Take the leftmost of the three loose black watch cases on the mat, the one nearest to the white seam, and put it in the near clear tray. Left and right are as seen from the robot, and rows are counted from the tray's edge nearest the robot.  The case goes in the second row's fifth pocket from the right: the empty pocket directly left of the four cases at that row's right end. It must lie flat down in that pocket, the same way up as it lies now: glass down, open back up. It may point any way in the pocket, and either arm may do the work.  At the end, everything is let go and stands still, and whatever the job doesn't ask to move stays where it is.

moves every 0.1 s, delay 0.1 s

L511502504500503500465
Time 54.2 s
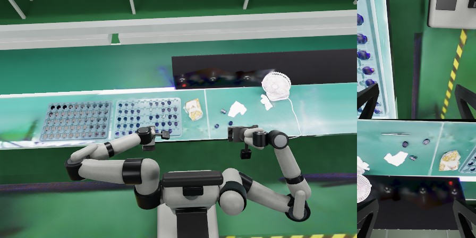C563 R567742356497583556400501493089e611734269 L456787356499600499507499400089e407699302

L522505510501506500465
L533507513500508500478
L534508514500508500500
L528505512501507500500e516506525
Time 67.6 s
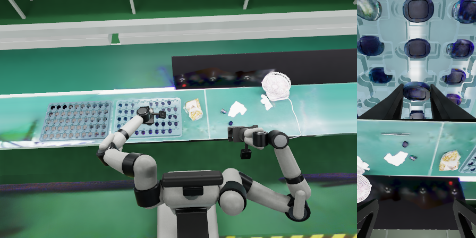C563 R567742356497583556400501493089e611734269 L449814401501600500503500400030e421730323

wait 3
L500502500
L500504499
L501505499
L500506498
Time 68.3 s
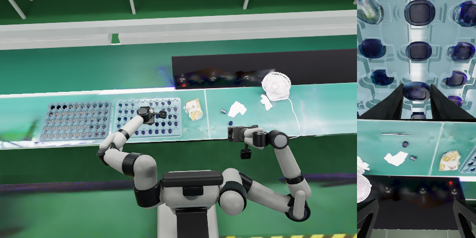C563 R567742356497583556400501493089e611734269 L450814402501600501503501400030e421730323

L500506499
L500506499
L500506499
L500505499
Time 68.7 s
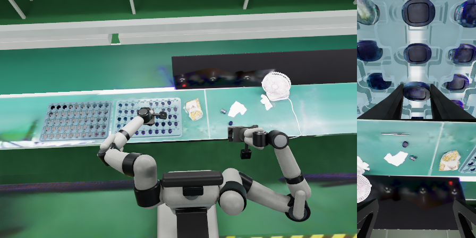C563 R567742356497583556400501493089e611734269 L450817401501600501503501400030e421731323

L500505500
L500505500
L500506500
L500505500
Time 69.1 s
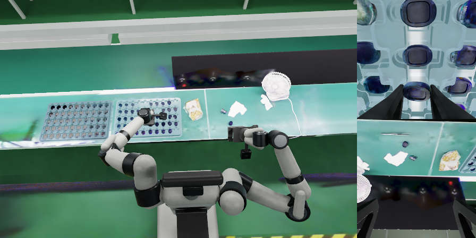C563 R567742356497583556400501493089e611734269 L450819401501600501503501400030e422732323

L500506500
L500506500
L500504499
L500502499
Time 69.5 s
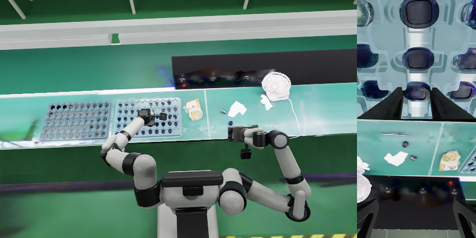C563 R567742356497583556400501493089e611734269 L450820401501600501503501400030e423733323

hold
hold
hold
L500500500500500500514
L500500500500500500505
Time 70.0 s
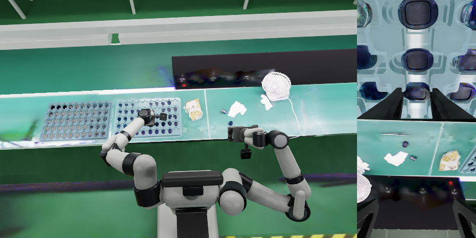C563 R567742356497583556400501493089e611734269 L450820401501600501503501400032e423733323

hold
hold
hold
hold
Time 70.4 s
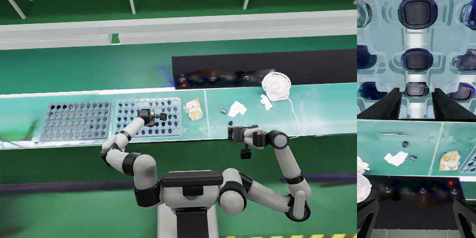C563 R567742356497583556400501493089e611734269 L450820401501600501503501400035e422733323

hold
L500497499
L500493499
L500487498
L498482497
L497474496
L497470495
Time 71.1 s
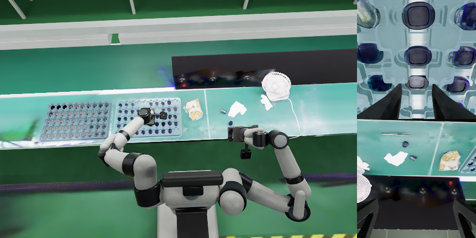C563 R567742356497583556400501493089e611734269 L451814401502600502502502400035e420730322

L497469496499499501540
L497470497499499501540
L498483496499499500540
L498494497499499500521
